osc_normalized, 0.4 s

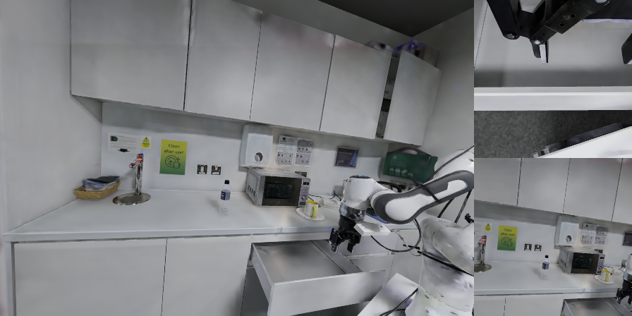R 255 152 45, 4 1 -100, -30 -96 -2, 80. Camera -28 909 466, 86 -50 -10, -49 -86 11

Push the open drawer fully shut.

[0.001, -0.002, -0.001, -0.003, 0.002, 0.007, -0.83]
